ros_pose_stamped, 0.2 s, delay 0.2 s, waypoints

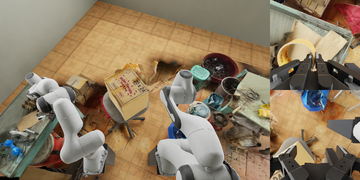R 322 -276 428, -4 -1 -100, -100 -3 4, 85. L 512 803 89, 2 -2 -100, 0 -100 2, 6. Camera -116 -4 1388, 48 -1 -88, 3 -100 2
right_pose: {position: {x: 0.3216, y: -0.2765, z: 0.4281}, orientation: {x: 0.717, y: -0.697, z: -0.008, w: 0.017}}
right_gripper: {position: 0.0850}
left_pose: {position: {x: 0.5117, y: 0.8030, z: 0.0888}, orientation: {x: 1.000, y: 0.001, z: 0.010, w: 0.011}}
left_gripper: {position: 0.0057}

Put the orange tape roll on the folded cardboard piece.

left_pose: {position: {x: 0.5118, y: 0.8153, z: 0.0693}, orientation: {x: 1.000, y: -0.004, z: 0.000, w: 0.000}}
left_gripper: {position: 0.0000}
